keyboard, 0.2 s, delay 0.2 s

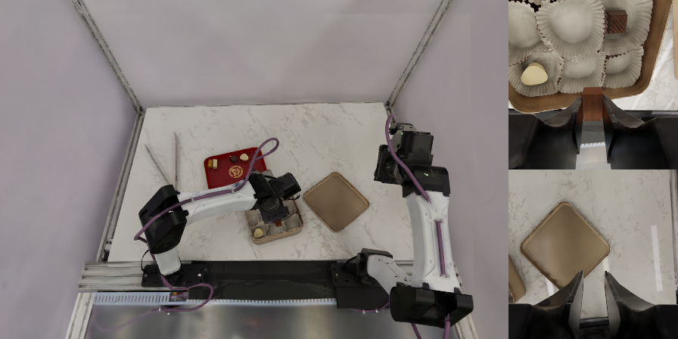R 352 724 410, 9 75 66, 99 0 -13, 23. L 45 873 328, 14 96 25, 95 -20 23, 20. Camera 974, -3 86 51, 100 3 0

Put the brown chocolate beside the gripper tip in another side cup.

L> x6
